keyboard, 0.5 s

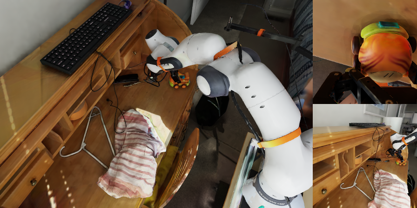R 129 922 917, 45 89 4, -8 0 100, 71. Camera 963, 0 79 62, 100 0 0

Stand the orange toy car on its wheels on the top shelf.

> r6 s1 x40
